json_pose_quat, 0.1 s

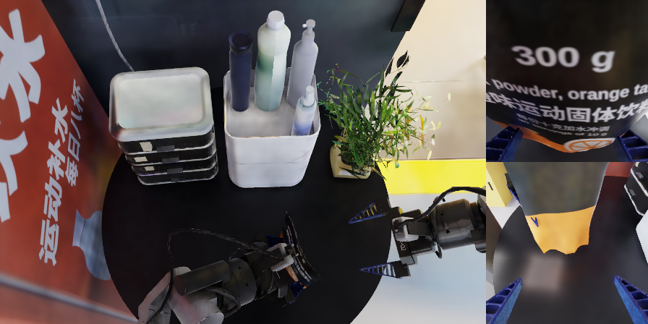R 336 -240 169, -12 86 -49, 99 14 0, 103. L 305 -107 146, 36 -79 -50, -91 -42 1, 87. Camera 154 7 1059, 39 1 -92, 1 -100 0
{"right": {"position": [0.336, -0.240, 0.169], "rotation": [0.380, -0.567, -0.652, -0.330], "gripper": 0.103}, "left": {"position": [0.305, -0.107, 0.146], "rotation": [0.273, 0.732, -0.463, 0.418], "gripper": 0.087}}

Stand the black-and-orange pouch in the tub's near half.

{"left": {"position": [0.337, -0.089, 0.195], "rotation": [0.261, 0.737, -0.462, 0.418], "gripper": 0.046}}
